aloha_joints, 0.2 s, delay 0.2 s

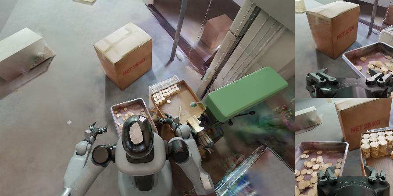R joints -97 62 42 133 29 -41 -20, 354 -168 754, 67 45 -59, 43 -88 -19, 73. L joints 133 -53 -70 -136 -45 17 9, 299 331 784, 79 -20 -58, -24 -97 0, 101. Camera -144 -34 2044, 46 -2 -89, -5 -100 -1
[2.325, -0.924, -1.214, -2.371, -0.794, 0.299, 0.152, 1.00, -1.687, 1.077, 0.726, 2.319, 0.501, -0.724, -0.341, 0.72]

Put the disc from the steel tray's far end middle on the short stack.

[2.325, -0.924, -1.214, -2.371, -0.794, 0.299, 0.152, 1.00, -1.538, 0.990, 0.499, 2.266, 0.611, -0.719, -0.152, 0.66]
